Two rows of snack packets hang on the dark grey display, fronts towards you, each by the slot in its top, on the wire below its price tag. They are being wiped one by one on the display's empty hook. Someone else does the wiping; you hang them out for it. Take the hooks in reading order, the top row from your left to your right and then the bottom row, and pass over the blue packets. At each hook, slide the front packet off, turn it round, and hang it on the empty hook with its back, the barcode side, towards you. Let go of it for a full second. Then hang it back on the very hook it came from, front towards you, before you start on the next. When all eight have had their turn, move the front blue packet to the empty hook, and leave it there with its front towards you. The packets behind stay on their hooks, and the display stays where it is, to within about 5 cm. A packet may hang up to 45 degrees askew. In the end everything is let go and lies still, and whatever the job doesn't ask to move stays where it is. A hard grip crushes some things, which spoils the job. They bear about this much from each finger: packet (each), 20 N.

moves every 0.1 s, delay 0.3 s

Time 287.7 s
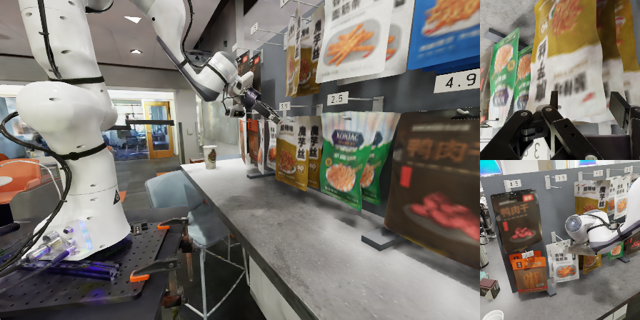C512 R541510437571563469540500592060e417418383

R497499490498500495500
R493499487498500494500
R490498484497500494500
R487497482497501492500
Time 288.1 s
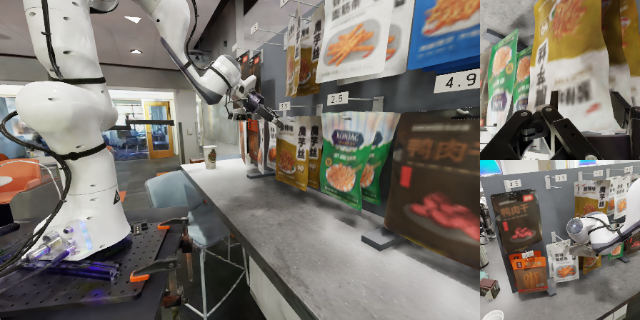C512 R543512435572562469540500592060e419419383

R486496480496501491500
R486500480495501490500
R488503481495501490500
R490507485495502490500
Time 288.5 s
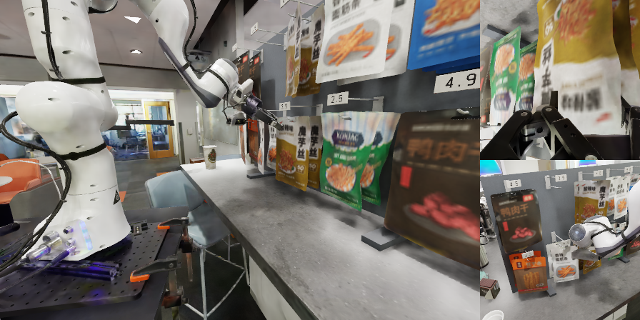C512 R542515432576557468539499592060e418419383

R493509489495502490500
R496511493495502491500
R499513497496501492500
R501515499496501493500
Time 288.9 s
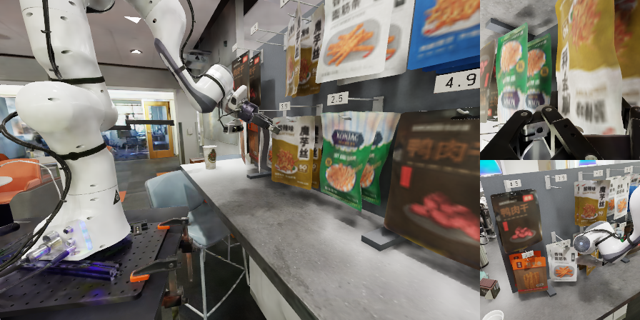C512 R539518428581549466539499592060e418419383

R502515499496501493500
R502515500496502493500
R502515501497502493500
R502515502497501493500
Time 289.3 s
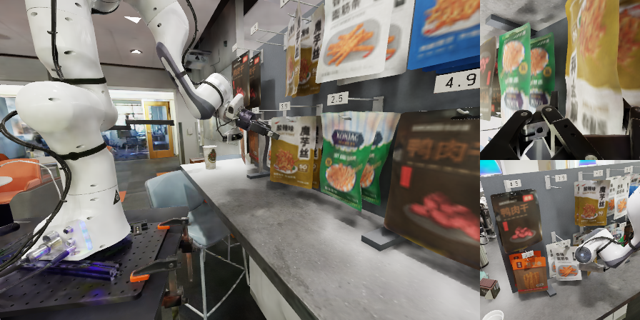C512 R539522427583543465539500592060e421419384

R503514502497501493500
R504513502496501493500
R504513502496501494500
R504512503497501494500
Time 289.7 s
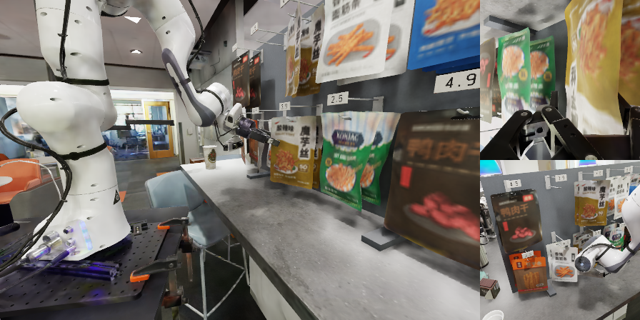C512 R540529427585538464539499592060e428421386

R505512503497501494500
R505506503497501494500
R505506503497501495500
R505505503497501495500
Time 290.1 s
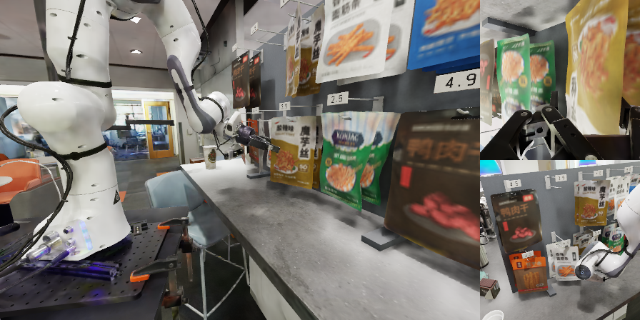C512 R540534427587534463539500592060e432423388

R506504503497501495500
R506505503497501495500
R506505503497501495500
R505505502497501495500
